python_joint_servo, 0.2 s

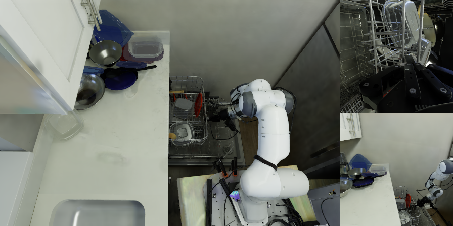R joints -5 62 -4 -103 80 117 -72, 522 101 -256, 6 84 -53, 6 53 85, 0. Camera -108 419 1123, 46 -4 -89, -9 -100 0
arm.servo_j([-0.091, 1.089, -0.069, -1.793, 1.393, 2.036, -1.261])
arm.gripper.move(0.000)

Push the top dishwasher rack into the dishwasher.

arm.servo_j([-0.010, 1.071, 0.022, -1.828, 1.515, 2.160, -1.276])
